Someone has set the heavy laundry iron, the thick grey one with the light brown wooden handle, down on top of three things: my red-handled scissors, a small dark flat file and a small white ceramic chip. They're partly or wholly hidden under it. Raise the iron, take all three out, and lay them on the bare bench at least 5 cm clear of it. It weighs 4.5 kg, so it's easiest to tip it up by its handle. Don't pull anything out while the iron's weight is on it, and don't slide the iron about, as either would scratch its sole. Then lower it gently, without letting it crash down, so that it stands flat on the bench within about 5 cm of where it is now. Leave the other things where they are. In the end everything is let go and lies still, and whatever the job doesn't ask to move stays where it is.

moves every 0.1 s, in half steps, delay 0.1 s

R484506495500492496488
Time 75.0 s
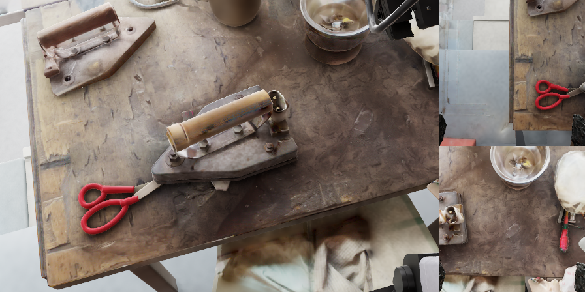C563 R549603342488588546597499525094 L413601306487588546597502524094

R469512492499484490488
R447522486499472484493
R437524483498464478500
R433522483502460474500
R435520483504460472500
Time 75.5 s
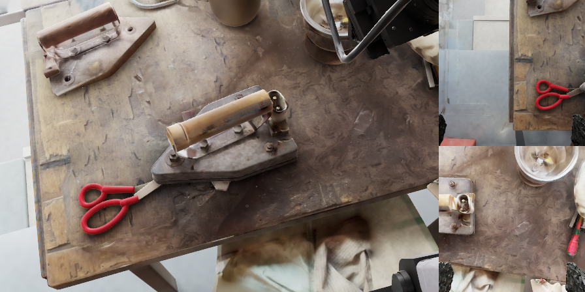C563 R537608339487591540589493544082 L413601306487588546597502524094

R437524485504462472500
R439526487502462470500
R439530491502462470500
R437534491500462470500
R437534491500462470500
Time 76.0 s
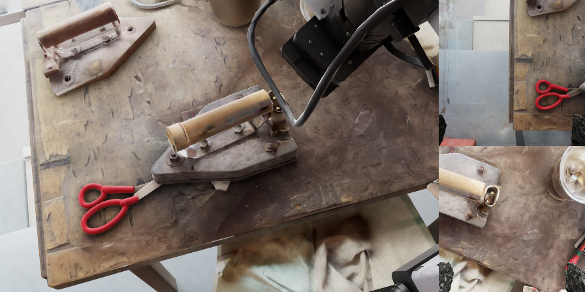C563 R521613334490593536570481569082 L413601306487588546597502524094

R435532491500460470500
R435532491500460470500
R433528491502460470500
R431522491504458472500
R431516491504458474500
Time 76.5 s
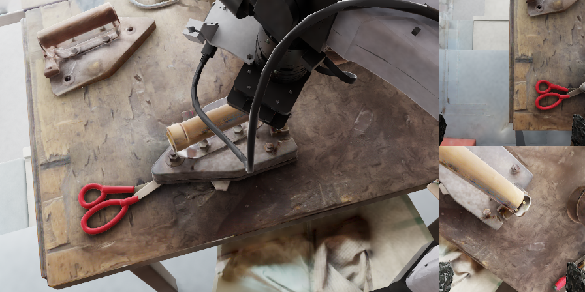C563 R505622330497595531543473586082 L413601306487588546597502524094

R431514491504458474500
R431516491504458472500
R433518489502458472500
R437520487502456470500
R439522487500456468500
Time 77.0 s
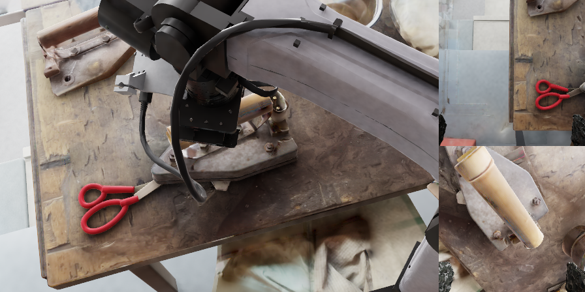C563 R487627328501595531513469594082 L413601306487588546597502524094

R443526484499456466500
R447532484499454464500
R453538485497454464500
R474550496497454464500
R491560509497454464500
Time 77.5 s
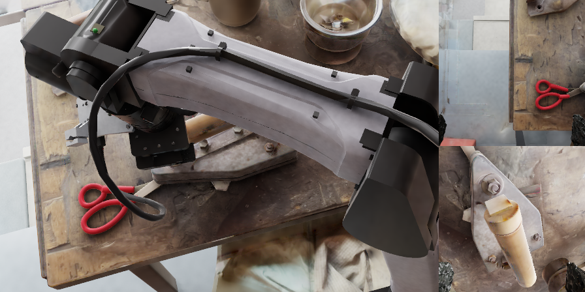C563 R472635325507595531480471594082 L413601306487588546597502524094

R509564519500466470500
R514566523500478478500
R516562523501486484500
R512550523501492490500
R512542523503496492500
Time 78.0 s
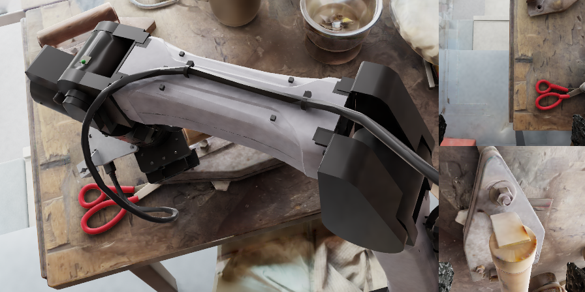C563 R473646327511594531463475590082 L413601306487588546597502524094

R512534521504498494500
R513530519501500492500
R515526517501500492500
R517526517501500492500
R519530513499500490500
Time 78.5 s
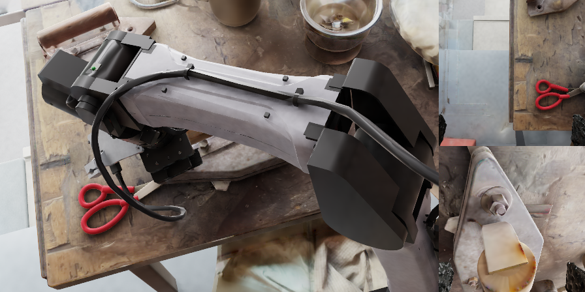C563 R472651329510594532463473589082 L413601306487588546597502524094

R519528513499500490500
R517522513501502492500
R517520511499502492500
R517516509499502490500
R517512507499500490500
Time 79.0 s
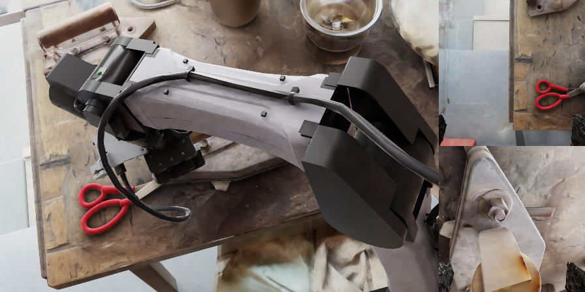C563 R473653330510594533463473589082 L413601306487588546597502524094

R519512507499500490500
R518512505499500490500
R516510505499502490500
R514510501499502492500
R510506499500500494500
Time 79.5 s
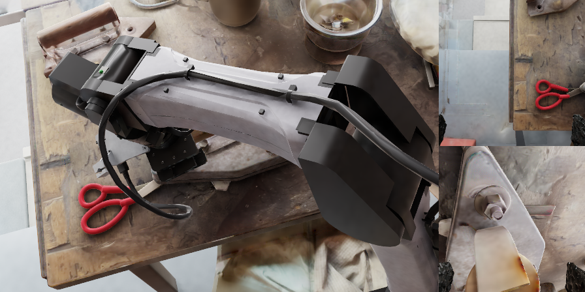C563 R474654331512594533462474589082 L413601306487588546597502524094

R510498497
R508498497
R508498495
R506498498
R504496498
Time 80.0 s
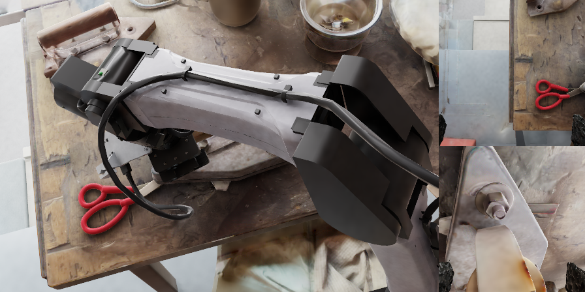C563 R475655331514593533462475589082 L413601306487588546597502524094

R500494498
R500496500
R498494500
R498494500
R498494500
R498494500
R498496500
R498496500
R498496500
R498496500
R498496500
R498496500
R498496502500500502460
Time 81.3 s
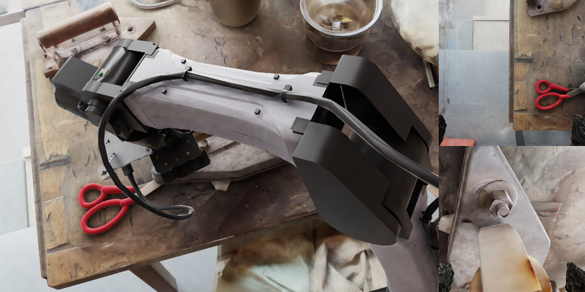C563 R475655331515593532461475589082 L413601306487588546597502524094

R496496502500500502460
R496494502500500502460
R496496502500500502460
R498496500498500500461
R498496500498502500461
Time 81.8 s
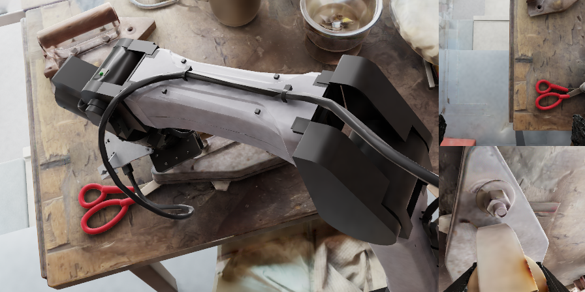C563 R475655331514593533461475589039 L413601306487588546597502524094

R498496500498502502461
R498496500
R498496500
R498496498
R498496498
R498496500
R496480506504500504490
R495464512510500505490
R497466510510500505490
R495466510509500507490
R495468510509500507490
R495468510509500507490
R495466510509500507490
R495466510509500507490
R495468508509500507490
R495468510509500507490
R503472512506502506490
R511474513506504506490
R515478513504504504490
R521480512504504502490
R527482514
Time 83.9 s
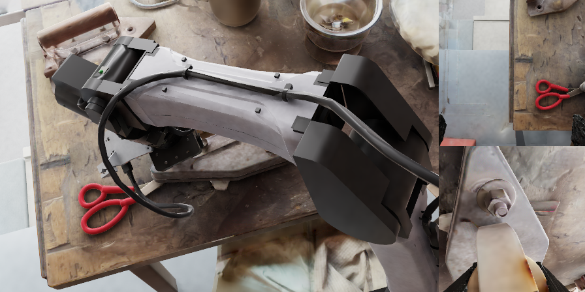C563 R475654331514593533462475589039 L413601306487588546597502524094

R533484516502506502490
R537486515502506500490
R537488513
R537488513
R537490513502504496490
R537490511502504496490
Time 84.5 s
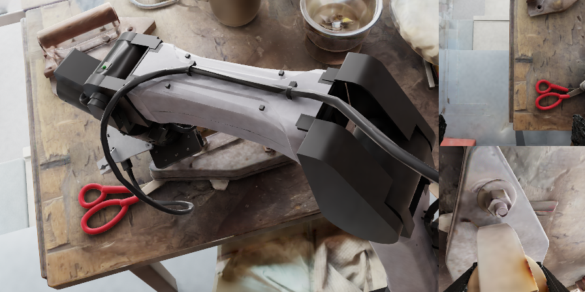C563 R475654332513594532463475590039 L413601306487588546597502524094

R537490511504504496490
R539488511504504496490
R539488511504504496490
R539488511504504496490
R539488511504504496490
R535478517504504504490
R532468522507504514490
R524452528508504529490 L508512501498508502470
R515438535509504541490 L516524505496518502470
R517432539508502548490 L527542508492530505486
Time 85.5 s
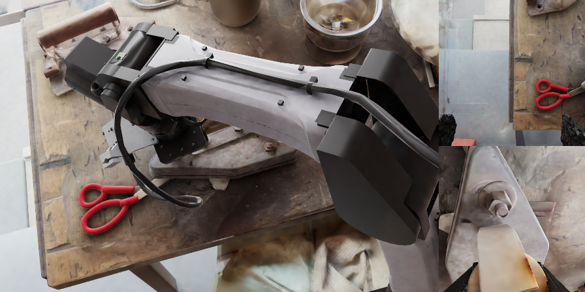C563 R476651332504596528465475590039 L413603306488589544597502523065

R515428541506502552490 L537548511493542509500
R515428541504502554490 L545548515495550510500
R513430541504500556490 L547546515497554510500
R511432541504498556490 L547542517499554510500
R509432539504496558490 L547544517499556508500
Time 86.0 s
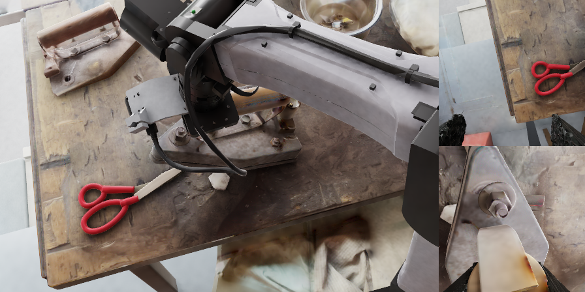C563 R483643335481596519471476593039 L420616307495593536600507496065

R509438535502496558490 L549546516499556508500
R508442531500494558490 L549548516498556506500
R514450525496494556490 L550550518496556506500
R520458521492494555490 L550550518496556506500
R521466516488492555490 L550556520494556504500
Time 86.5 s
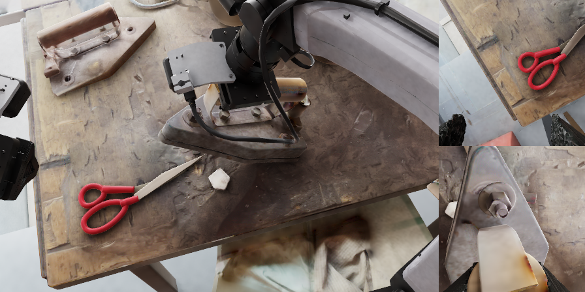C563 R492637339460591511477478595039 L429627308501595531593510464065

R521472510484492555490 L548562519490556505500
R525490518483496545490 L548564519490556505500
R530506526483498535490 L549564516490556505500
R539512533486502525490 L547564515490556505500
R547516543487504517490 L545564513490554505500
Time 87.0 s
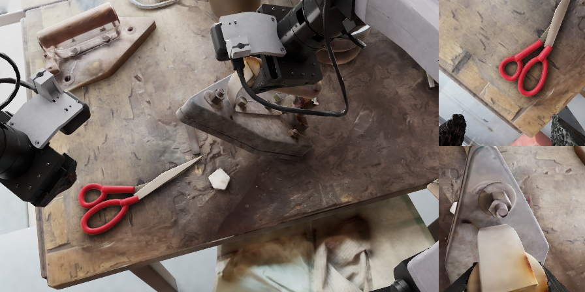C563 R501633342443582504480482596039 L437639311506597522575510435065

R547518545491506511490 L543566511488554505500
R548522549494508504490 L543568509488554505500
R535524541494510502490 L539570507488554505500
R523524538496510500490 L534572503486554505500
R517526535498510500490 L530574502486554507500
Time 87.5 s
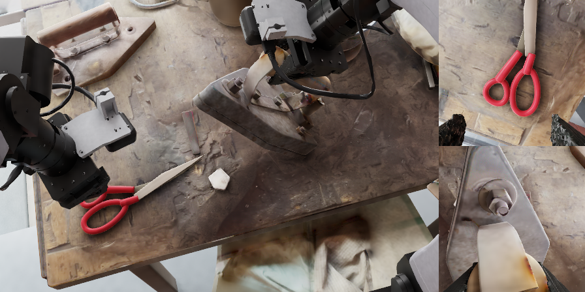C563 R507633345440580500480485597039 L444652313509599511551505414065

R513526533498508500490 L526576502486556507500
R511526535500508500490 L520574499488546507500
R511526535500508500490 L514568497490536505500
R511526535500508500490 L510558493494526504500
R511526535500508500490 L510550493494522502500
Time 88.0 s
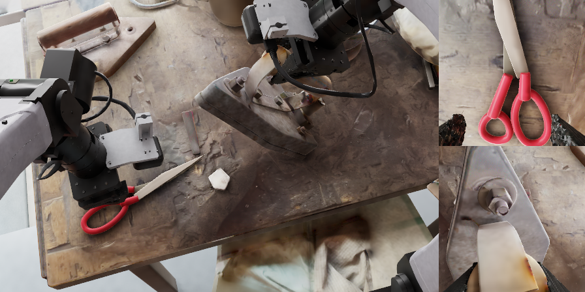C563 R507633345440580500480485597039 L448665315507600504528502404065

R511526535500508500490 L507534491494516502500
R511526535500508500490 L505530492496510500500
R511526535500508500490 L503530488494508500500
R511526535500508500490 L503532486494506500500
R511526535500508500490 L503530486492506501500
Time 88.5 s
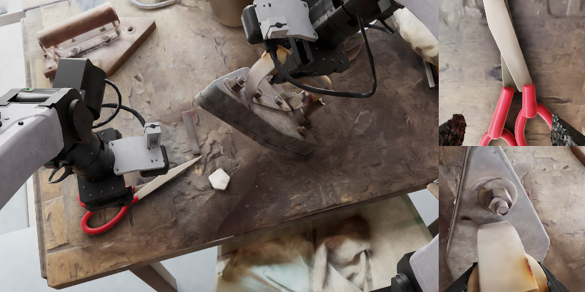C563 R507633345440580500480485597039 L448670316507600505524503403065

R511526535500508500490 L503530486492506501500
R511526535500508500490 L505530486492506501500
R511526535500508500490 L505530484492504501500
R511526535500508500490 L503524482492504501500
R511526535500508500490 L503518482492504501500
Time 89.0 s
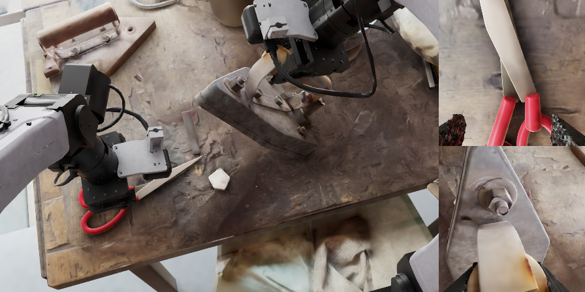C563 R507633345440580500480485597039 L448673316507600505524503403065

R511526535500508500490 L503514484492504501500
R511526535500508500490 L503512482492504501500
R511526535500508500490 L503512482492504501500
R511526535498508500490 L502512480492504501500
R511526535498508500490 L503512482492504501500
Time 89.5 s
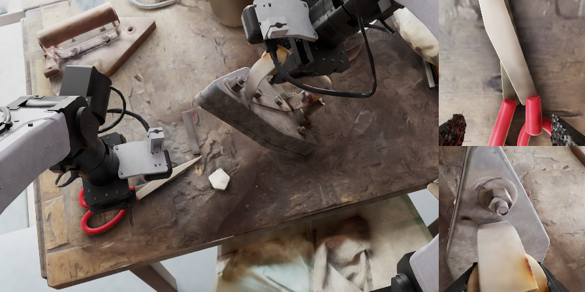C563 R507633345440580500480485597039 L449674315507600505523503403065

R511526535500508500490 L501508486494504500500
R511526535500508502490 L499504492
R511526535500508502490 L499500492
R511526533500508502490 L500500494
R511526533498508502490 L500500494
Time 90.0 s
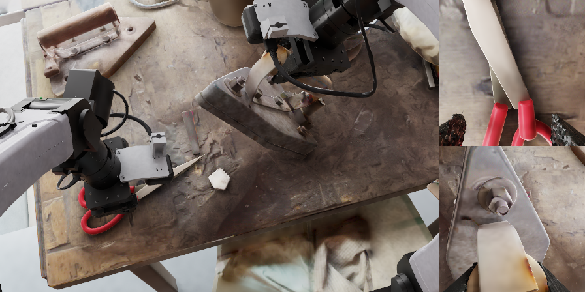C563 R507633345440580500480485597039 L449675314507600503522501402065

R511526533498508502490 L500500494
R511526533500508502490 L500500494
R511526533500508502490 L500500494
R511526535500508502490 L500500494
R511526533498508502490 L500498496
R511526533498508502490
R511526533500508502490
R511526533500508502490
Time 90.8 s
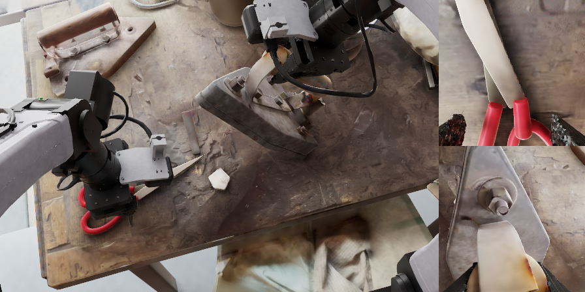C563 R507633345440580500480485597039 L449675314507600502521500402065

R511526533500508502490
R511526533498508502490
R511526533498508502490 L504508504500498500492
R511526533498508502490 L509518507500498500492
R511526533500508502490 L508518505500498500460
R511526533500508502490 L507514508502498500460
R511526533500508502490 L503506510504498500460
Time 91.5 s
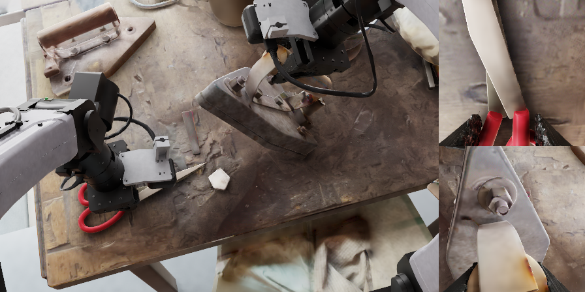C563 R507633345440580500480485597039 L450676313507600500520499402035

R511526533498508502490 L501506510504496500466
R511526533498508502490 L501506510504496500466
R509526533498508502490 L501506510504496500466
R509526533500508502490 L501478510
R509526535500508502490 L501452510
R511526533500508502490 L497436510504486500490
R511526533498508502490 L493422513506476500490
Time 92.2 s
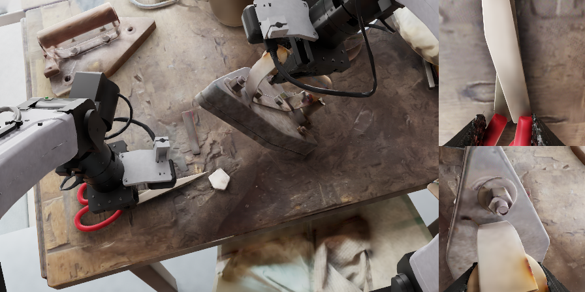C563 R507633345440580500480485597039 L450674313507600498521497402035

R511526533498508502490 L489426515508462501490
R511526533498508502490 L485438511506452502490
R509526533500508502490 L481450509506444502490
R511526533500508502490 L477456510506442502490
R509526533500508502490 L471456514508438501490
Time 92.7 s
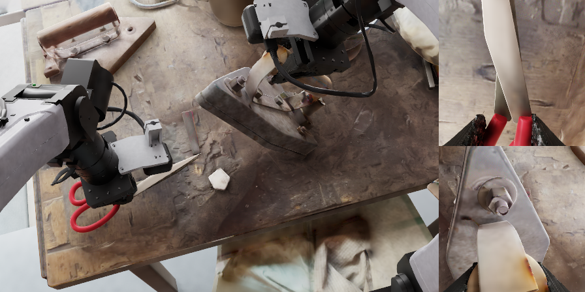C563 R507633345440580500480485597039 L449668313506600499542496409035

R511526533498508502490 L469458516510438501490
R511526533498508502490 L467462518510438501490
R511526533498508502490 L467464518510438501490
R509526533500508502490 L467468518510438501490
R509526533500508502490 L467470516510438501490
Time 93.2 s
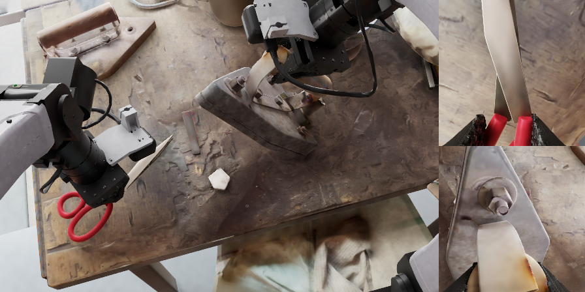C563 R507633345440580500480485597039 L445667313505600500570497428035

R509526533500508502490 L467472516510438503490
R511526533498508502490 L467474516510438503490
R511526533498508502490 L467478516510438503490
R511526533498508502490 L465480517512436503490
R509526533500508502490 L465484517512436503490
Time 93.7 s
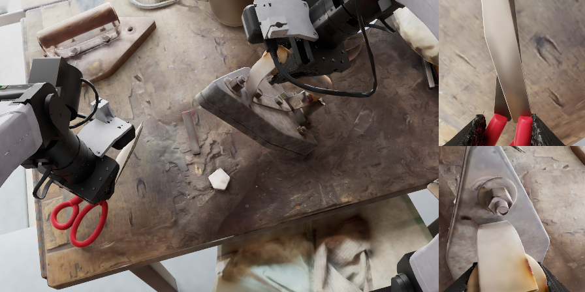C563 R507633345440580500480485597039 L441667314503600500589497455035

R509526533500508502490 L467488516512438503490
R509526533498508502490 L467490520514438505490
R511526533498508502490 L468492524514438505490
R511526533498508502490 L468502526516446505490
R509526533500508502490 L466510527516456505490
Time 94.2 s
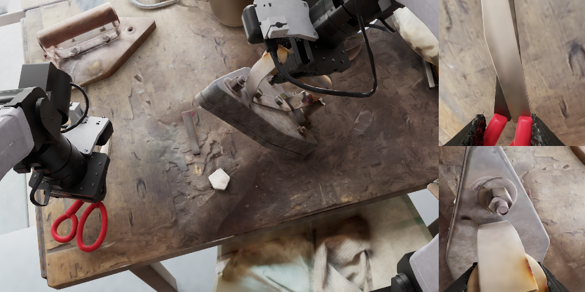C563 R507633345440580500480485597039 L437668314502600500599498486035

R509526533500508502490 L470512526514468505490
R509526533500508502490 L476512528514478503490
R511526533498508502490 L482512527512486503490
R511526533498508500490 L484516525512488503490
R511526533498508502490 L484518523510490503490
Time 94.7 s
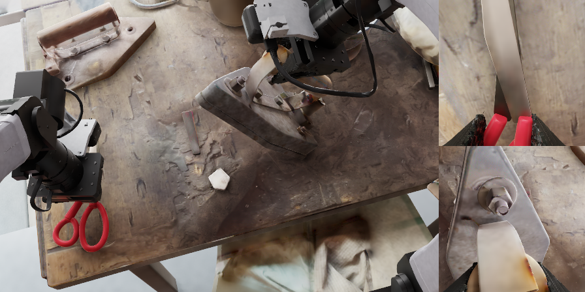C563 R507633345440580500480485597039 L435672314501600502600499496035

R509526533500508502490 L484518521510490503490
R509526533500508502490 L484518523510492503490
R509526533500508502490 L484516523510492503490
R509526533498508502490 L484508523510492503490
R511526533498508502490 L484504521510492503490
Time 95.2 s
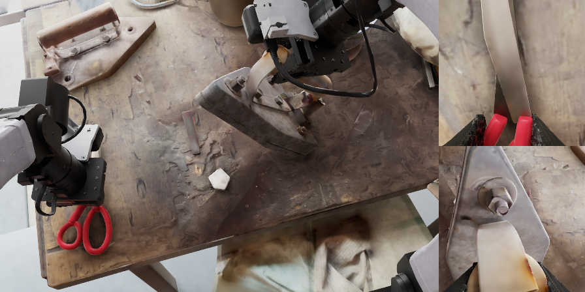C563 R507633345440580500480485597039 L435675314501600502600499497035

R511526533498508502490 L485502519508492503490
R509526533500508502490 L485500517508492503490
R509526533500508502490 L485500517506492504490
R509526533500508502490 L485500517506492504490
R509526533498508502490 L487500515506494504490
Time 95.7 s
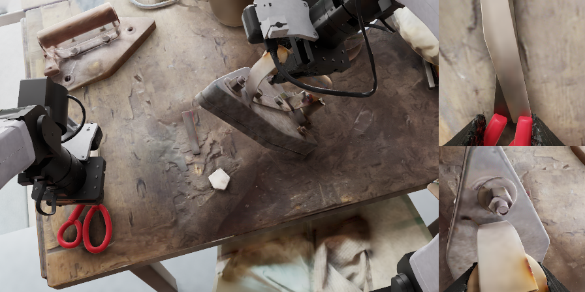C563 R508633345440580500480485597039 L434675315501600503600499498035

R511526533498508502490 L491498513506496502490
R511526533498508502490 L497498508
R509526533500508502490 L498498504
R509526533500508502490
R509526533500508502490
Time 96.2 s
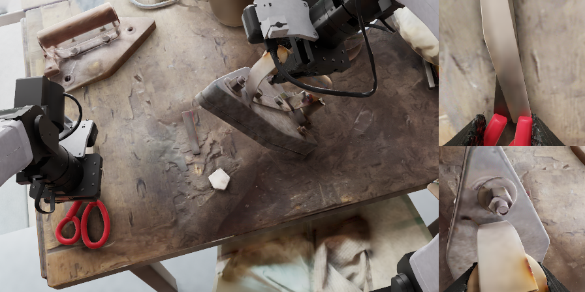C563 R508633345441580500480485597039 L433675316500600506600500500035

R509526533498508502490
R511526533498508502490
R511526533498508502490 L500498500500500500522
R509526533498508502490 L502498500500500500522
R509526533500508502490 L500498500500500500520
R509526533500508502490
R509526533500508502490
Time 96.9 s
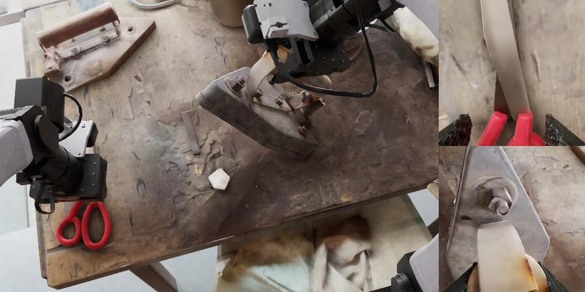C563 R508633345441580500480485597039 L433676316500600506600500500056

R509526533498508502490
R509526533498508502490 L500470500
R509526533498508502490 L500444500
R509526533500508502490 L512416499516492505500
R509526533500508502490 L524394498531484508500
R509526533500508502490 L551416488537480511500
R509526533498508502490 L576458476531478510500
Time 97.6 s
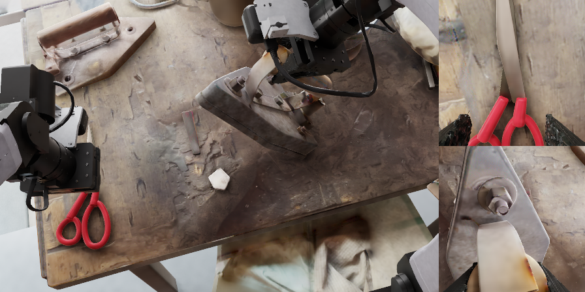C563 R508633345441580500480485597039 L436661318496598521600503506056

R508526531498508502490 L566496477521480506500
R509526533498508502490 L562502493527474508500
R509526533498508502490 L565492509537472509500
R509526533498508502490 L557486514539474509500
R509526533500508502490 L563484515543472507500
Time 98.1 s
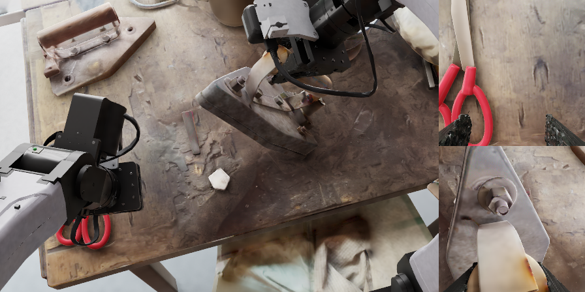C563 R508633345441580500480485597039 L452664311488595530599509513056

R509526533500508502490 L563484515545468507500
R509526533500508502490 L555484514541472507500
R509526533498508502490 L561484513543470507500
R509526533498508502490 L563488513545468509500
R509526533498508502490 L553494510539472507500
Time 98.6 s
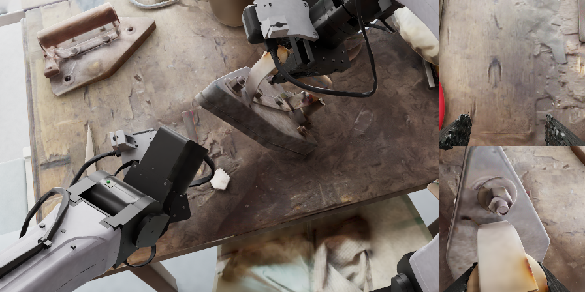C563 R508633345441580500480485597039 L466663310478586546596510526056

R509526533498508502490 L559490512543472507500
R509526533500508502490 L565482515547468507500
R509526533500508502490 L561480517542472505500
R509526533500508502490 L569478513544474505500
R509526533498508502490 L563478505547470509500
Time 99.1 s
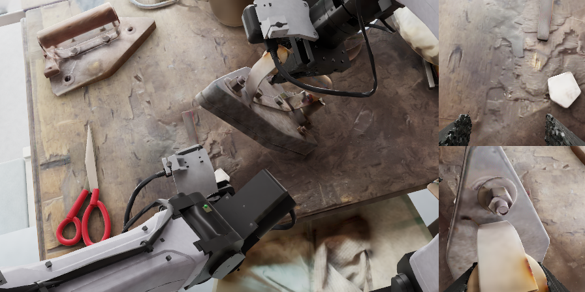C563 R508633345441580500480485597039 L481665310470575559592507539056

R509526533498508502490 L550480502539474511500
R509526533498508502490 L549494508537476513500
R509526533500508502490 L542502521537476515500
R509526533500508502490 L526502520529482516500
R509526533500508502490 L496506526521490514500
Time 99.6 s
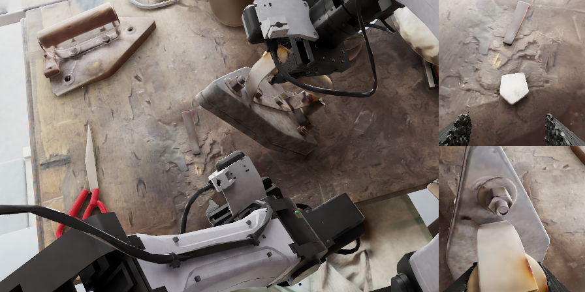C563 R508633345441580500480485597039 L494668313458561567585500553056

R509526533498508502490 L472504528513496513500
R508526531498508502490 L470510534509500513500
R508526531498508502490 L471518536507502514500
R509526533498508502490 L478518530505504514500
R509526533498508502490 L486518523503506514500
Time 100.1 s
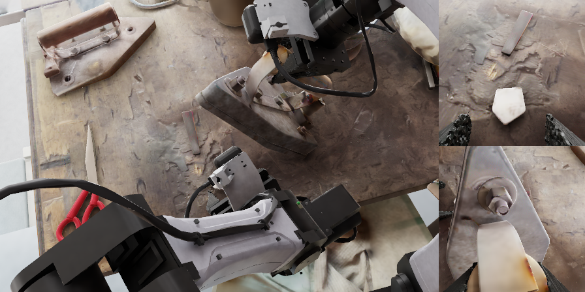C563 R508633345441580500480485597039 L491670318456558568583497556056

R509526533500508502490 L489518519503506514500
R509526533500508502490 L487518517503506514500
R509526533500508502490 L485518515501504514500
R509526533498508502490 L485516515501504514500
R508526531498508502490 L485516515501504514500
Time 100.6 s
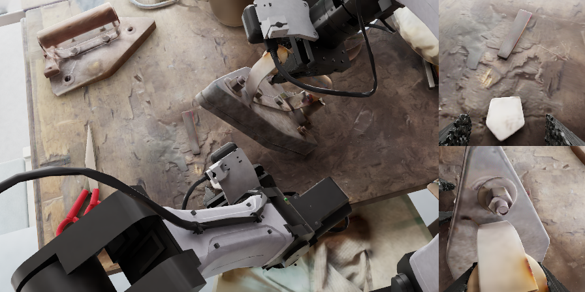C563 R508633345441580500480485597039 L490673320457558569583497555056

R509526533498508502490 L487516511501504514500
R509526533498508502490 L488512507501504514500
R509526533500508502490 L490508503501504514500
R509526533500508502490 L490506501501504514500
R509526533500508502490 L490506501501502514500
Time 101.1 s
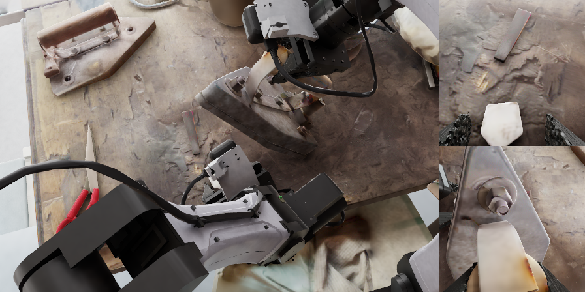C563 R508633345441580500480485597039 L489674322457558569584496555056

R509526533498508502490 L490504501501502514500
R508526531498508502490 L490504501501502512500
R509526533498508502490 L494500500501502508500
R509526533498508502490 L496498500
R509526533500508502490
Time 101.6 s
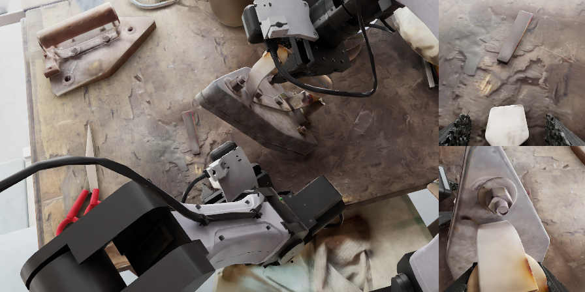C563 R508633345441580500480485597039 L488675322455555570584501554056

R509526533500508502490
R509526533500508502490
R509526533498508502490
R508526531498508502490 L500510500500500500496
R508526531498508502490 L502518500
R509526533498508502490 L502518500500500500460
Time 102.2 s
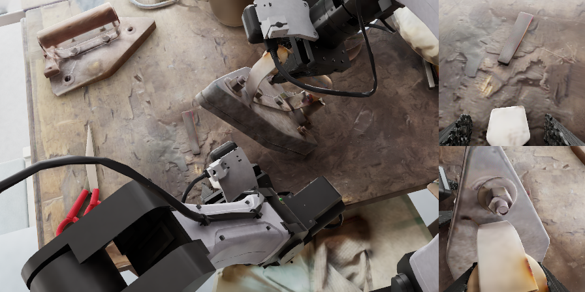C563 R508633345441580500480485597039 L488676322454555570584502554053

R509526533500508502490 L502510500500500498460
R509526533500508502490 L504508498498500498466
R509526533500508502490 L504508496498500496471
R509526533498508502490 L504508496498500496471
R508526531498508502490 L504508496498500496471
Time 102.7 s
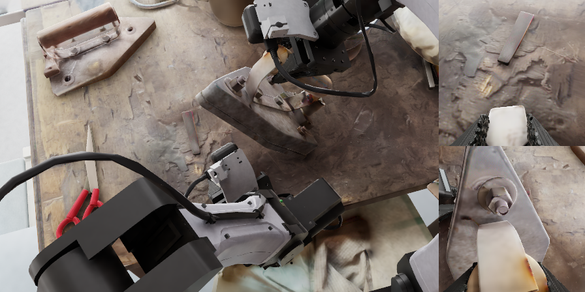C563 R508633345441580500480485597039 L488676322454553571584502554030

R509526533498508502490 L504480496
R509526533498508502490 L504452496
R509526533500508502490 L476442500498504496490
R509526533500508502490 L448434502498510496490
R509526533498508502490 L428432507500512496490
R509526533498508502490 L430440523502516494490
R509526533498508502490 L443450538503520492490
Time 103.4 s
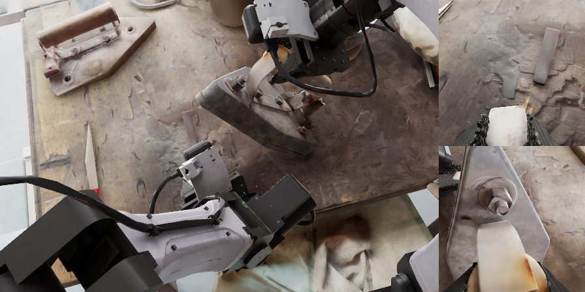C563 R508633345441580500480485597039 L474670320454555570585507552030

R509526533500508502490 L449454546505524492490
R509526533500508502490 L477458542507520489490
R509526533500508502490 L488458557509522489490
R509526533498508502490 L489462571511524489490
R508526531498508502490 L470464580511524489490
